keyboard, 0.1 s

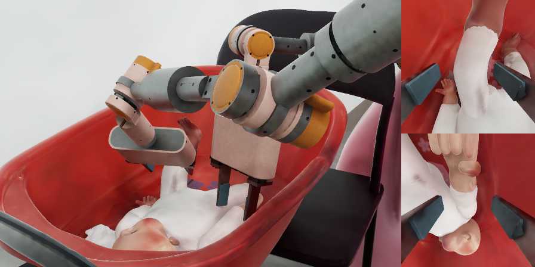R 63 513 855, -12 98 -17, 60 -7 -79, 67. L -62 514 1015, 22 70 67, 96 -5 -27, 78. Camera 621, 0 40 92, 100 0 0

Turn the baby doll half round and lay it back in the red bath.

R> d1 r13 w3 x1 L> a3 r12 s7
